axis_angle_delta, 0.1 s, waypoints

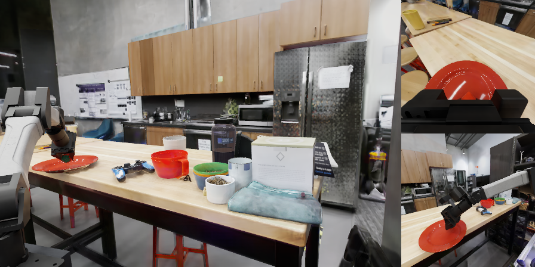R 532 407 42, 68 43 -59, 53 -85 -2, 35. Camera -252 -437 279, 95 28 -15, 28 -96 -4

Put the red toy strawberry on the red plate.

position: 0.2 -0.6 -2.0; rotation: -0.69 0.31 -0.65 1.5; gripper: 2.5
